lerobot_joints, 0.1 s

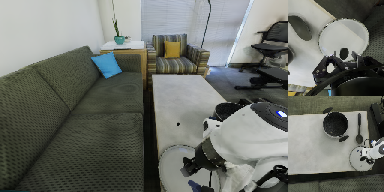R joints 36 78 -2 -106 8 201 6, 456 271 60, 26 9 -96, -35 94 0, 67. Camera 268 481 521, 83 -15 -54, -18 -98 -1
{"j1.pos": 35.9, "j2.pos": 78.2, "j3.pos": -1.9, "j4.pos": -106.2, "j5.pos": 8.3, "j6.pos": 201.1, "j7.pos": 5.9, "grip.pos": 76}

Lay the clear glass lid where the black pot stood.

{"j1.pos": 36.0, "j2.pos": 79.3, "j3.pos": -1.7, "j4.pos": -104.4, "j5.pos": 8.6, "j6.pos": 200.8, "j7.pos": 6.2, "grip.pos": 30}
